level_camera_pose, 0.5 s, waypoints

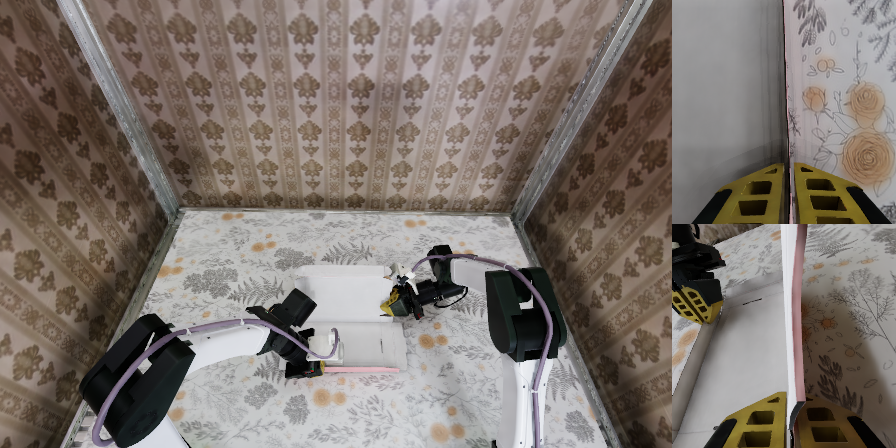R 123 794 445, -91 41 -10, 3 29 96, 1. L -38 829 304, 49 87 -5, -1 -5 -100, 1. Camera 856, 0 74 67, 100 0 0
R531698361409541490503529596001 L490707326549587495499495400001

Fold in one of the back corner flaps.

R531698360409541490503531595024 L490707326549587494497495400000
